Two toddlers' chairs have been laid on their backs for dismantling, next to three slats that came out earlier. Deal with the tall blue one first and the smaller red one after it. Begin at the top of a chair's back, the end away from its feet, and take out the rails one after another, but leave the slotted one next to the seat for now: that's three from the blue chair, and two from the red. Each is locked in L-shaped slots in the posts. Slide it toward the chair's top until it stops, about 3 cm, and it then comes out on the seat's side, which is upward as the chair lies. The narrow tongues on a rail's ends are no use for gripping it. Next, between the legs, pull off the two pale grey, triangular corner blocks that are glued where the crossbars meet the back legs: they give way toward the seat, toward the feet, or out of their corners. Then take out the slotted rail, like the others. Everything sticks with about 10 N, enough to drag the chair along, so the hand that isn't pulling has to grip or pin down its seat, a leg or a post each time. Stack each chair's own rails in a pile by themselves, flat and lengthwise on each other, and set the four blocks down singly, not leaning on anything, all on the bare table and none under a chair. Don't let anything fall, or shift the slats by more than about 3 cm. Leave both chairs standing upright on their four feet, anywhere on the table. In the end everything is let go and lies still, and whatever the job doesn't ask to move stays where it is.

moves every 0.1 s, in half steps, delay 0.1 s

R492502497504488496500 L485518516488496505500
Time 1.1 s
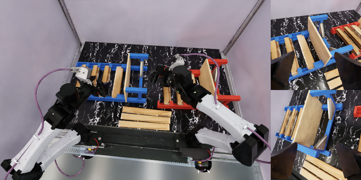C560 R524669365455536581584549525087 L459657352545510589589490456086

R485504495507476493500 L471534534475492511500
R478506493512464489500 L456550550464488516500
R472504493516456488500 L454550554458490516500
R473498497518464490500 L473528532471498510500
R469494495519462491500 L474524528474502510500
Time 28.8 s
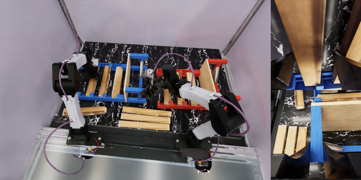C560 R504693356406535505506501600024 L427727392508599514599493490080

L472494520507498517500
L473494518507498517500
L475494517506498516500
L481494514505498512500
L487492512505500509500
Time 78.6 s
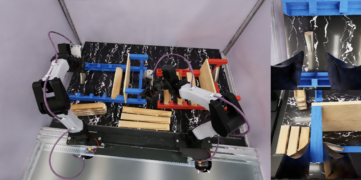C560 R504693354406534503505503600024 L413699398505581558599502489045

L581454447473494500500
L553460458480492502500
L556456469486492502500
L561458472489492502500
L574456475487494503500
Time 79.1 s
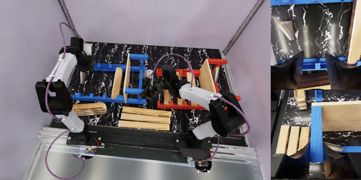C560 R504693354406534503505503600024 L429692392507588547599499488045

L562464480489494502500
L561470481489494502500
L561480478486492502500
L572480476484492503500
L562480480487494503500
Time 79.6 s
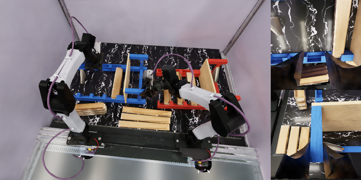C560 R504693354406534503505503600024 L443687389507591542599498488045

L564478478487494503500
L559480477487492503500
L571478477486492505500
L558484478488494505500
L561486475488494505500
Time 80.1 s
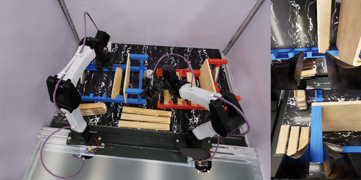C560 R504693354406534503505503600024 L459684386508593536599496487045

L560488474488494505500
L572484473488494505500
L559486477490496504500
L560492474488494505500
L558496472487494506500
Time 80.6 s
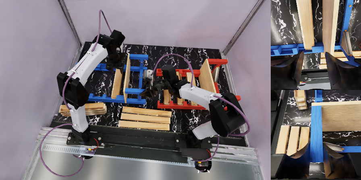C560 R504693354406534503505503600024 L474682382509595531599495486045

L571496472487494506500
L557500474488496505500
L557508468487496506500
L553516469485494508500
L567520470484494506500
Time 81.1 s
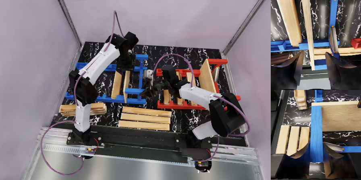C560 R504693354406534503505503600024 L488683379509596525599494487045

L553520472487496506500
L546534467483496507500
L537544467480496507500
L543556470478496506500
L534550475481496506500
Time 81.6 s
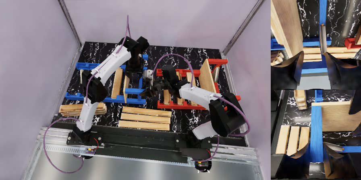C560 R504693354406535503505503600024 L499690376506598517599496489045

L532556466480498507500
L529556466478498509500
L526562466477500510500
L515570463475500508500
L505566461477500507500
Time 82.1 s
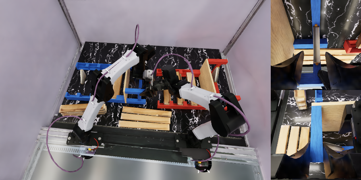C560 R504693354406535503505503600024 L505703372502600505600498490045

L495552461480500504500
L499528474487500501500
L501518480489500499500
L501514483492500500500
L497518479490500501500
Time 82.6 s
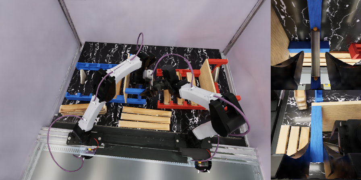C560 R504693354406535503505503600024 L505713368500600496600499490045

L493520477489500502500
L494516478490500504500
L495510483491500502500
L494510481491500502500
L493516480490500504500
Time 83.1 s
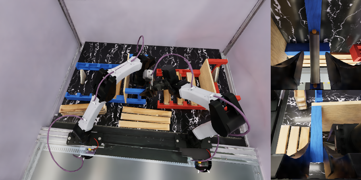C560 R504693354406535503505503600024 L505716366500600492600499491045

L491512481490500504500
L492504485493500504500
L494500487494500502500
L491500487494500505500
L491500487494500505500
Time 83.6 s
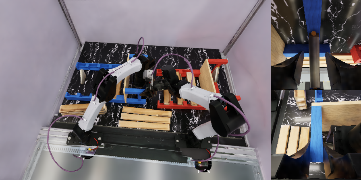C560 R504693354406535503505503600024 L505718365501600490600498491045

L491498487494500505500
L491498487494500505500
L492498488496500504500
L495498491
L496500493
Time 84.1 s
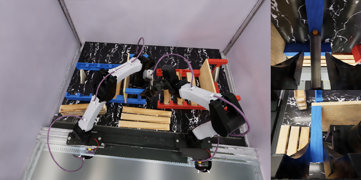C560 R504693354406535503505503600024 L505718364500599489600499491045

L499500496
hold
hold
hold
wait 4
L499500501500500500460
